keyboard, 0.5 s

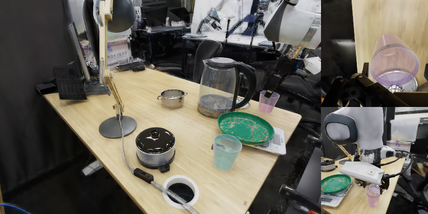R 472 321 679, -13 98 12, -72 -1 -69, 84. Camera 406, -1 49 87, 100 2 0

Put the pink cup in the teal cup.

> f6
